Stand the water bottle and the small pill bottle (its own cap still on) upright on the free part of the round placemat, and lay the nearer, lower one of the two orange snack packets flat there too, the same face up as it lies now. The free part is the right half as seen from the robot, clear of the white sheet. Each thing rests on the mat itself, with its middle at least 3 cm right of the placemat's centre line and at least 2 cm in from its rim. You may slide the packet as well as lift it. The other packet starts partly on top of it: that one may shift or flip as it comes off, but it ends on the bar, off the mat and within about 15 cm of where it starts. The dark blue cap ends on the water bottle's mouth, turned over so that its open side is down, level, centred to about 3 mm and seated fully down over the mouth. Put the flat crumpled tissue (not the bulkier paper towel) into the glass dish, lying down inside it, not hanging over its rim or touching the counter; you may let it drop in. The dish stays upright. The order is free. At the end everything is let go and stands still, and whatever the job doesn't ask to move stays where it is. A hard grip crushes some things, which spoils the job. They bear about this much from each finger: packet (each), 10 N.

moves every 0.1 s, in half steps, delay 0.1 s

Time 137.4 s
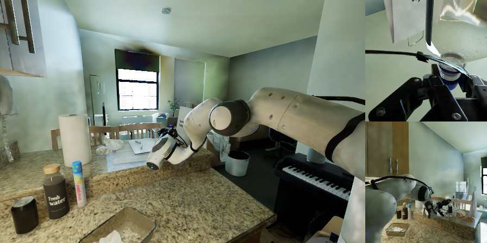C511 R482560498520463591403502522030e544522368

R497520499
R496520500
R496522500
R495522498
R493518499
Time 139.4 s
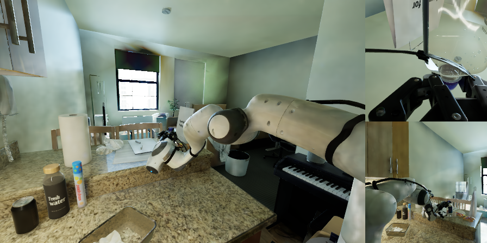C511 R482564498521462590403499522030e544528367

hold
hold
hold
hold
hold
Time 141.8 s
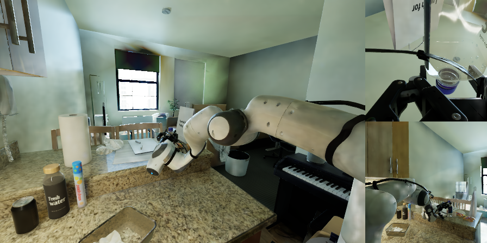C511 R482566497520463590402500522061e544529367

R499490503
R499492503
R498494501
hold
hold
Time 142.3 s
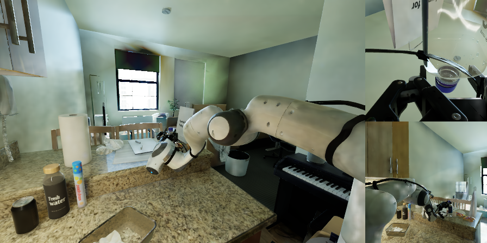C511 R481564498521462590402499522061e543529367

R502504499
R500502491
R499502483
R493498455
R490492430
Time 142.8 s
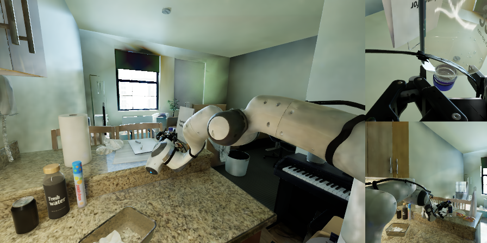C511 R480565496520462590402500522061e543528366

R489486410
R489478399
R498476415
R507476433
R518478459
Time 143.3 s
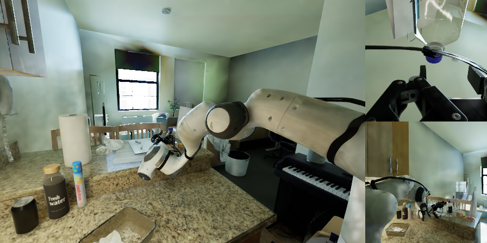C511 R474564482521463590403501523061e540522363

R524482476
R526486484
R525488488
R524488491
R524488491
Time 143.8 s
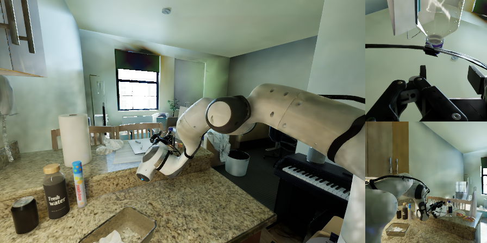C511 R476562480521462590403500523061e540517363

R518492492
R513504490
R507514490
R502518490
R499516494
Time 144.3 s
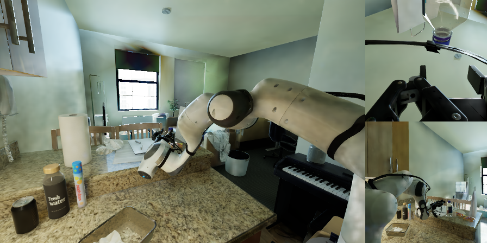C511 R478561480521463590403499523061e540514363

R499508498
hold
R496498502
R496498502
R495498503
R495498503
R495498503
R496498502
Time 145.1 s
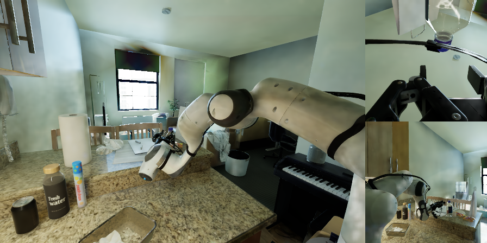C511 R478562479521463590403500523061e541514363

R496500500
R496502500
R496502500
R498504501
R498504501
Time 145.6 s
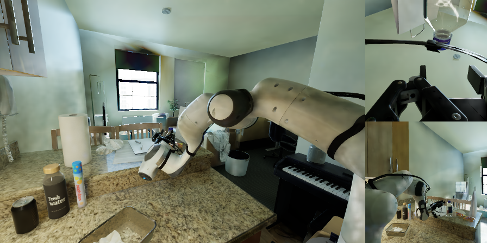C511 R478562479521463590403499522061e540514363

R501504502
R499504503
R499504503
R498504501
hold
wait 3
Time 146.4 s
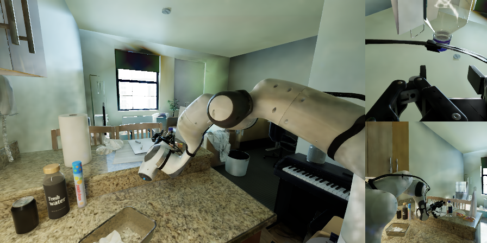C511 R477562479521463590403499522061e540515363

hold
hold
hold
hold
hold
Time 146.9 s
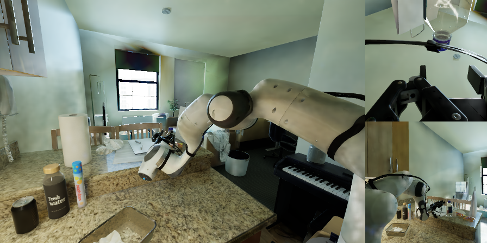C511 R477562479521462590403499523061e540515363

done
